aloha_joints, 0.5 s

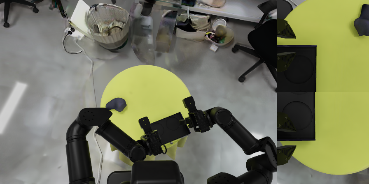R joints -33 -60 34 -117 -133 67 -70, 390 -233 117, 26 10 -96, 35 -94 0, 33. L joints -93 15 -118 -137 152 -60 85, 304 -11 119, 26 9 -96, 35 -94 0, 33. Camera 71 42 1279, 40 0 -92, -2 -100 -1
[-1.623, 0.256, -2.065, -2.390, 2.653, -1.040, 1.488, 0.31, -0.576, -1.049, 0.597, -2.037, -2.316, 1.162, -1.227, 0.30]

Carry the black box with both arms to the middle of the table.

[-1.618, 0.250, -2.080, -2.381, 2.649, -1.043, 1.475, 0.30, -0.565, -1.048, 0.598, -2.033, -2.282, 1.161, -1.198, 0.30]
